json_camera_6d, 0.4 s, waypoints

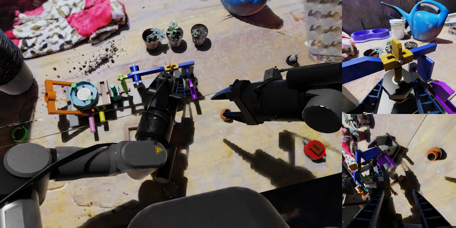R 129 -19 739, -59 1 81, 59 69 42, 55. L -1 -108 843, 21 -82 54, 98 21 -6, 52. Camera 841, 0 -31 -95
{"right": {"position": [0.129, -0.019, 0.739], "rotation": [0.546, -0.728, 0.415, 0.593, 0.685, 0.424], "gripper": 0.055}, "left": {"position": [-0.001, -0.108, 0.843], "rotation": [0.060, -0.539, -0.840, 0.977, 0.206, -0.062], "gripper": 0.052}}

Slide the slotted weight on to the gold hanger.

{"right": {"position": [0.129, -0.019, 0.739], "rotation": [0.546, -0.728, 0.416, 0.592, 0.686, 0.424], "gripper": 0.054}, "left": {"position": [0.000, -0.104, 0.847], "rotation": [0.061, -0.542, -0.838, 0.977, 0.206, -0.063], "gripper": 0.010}}
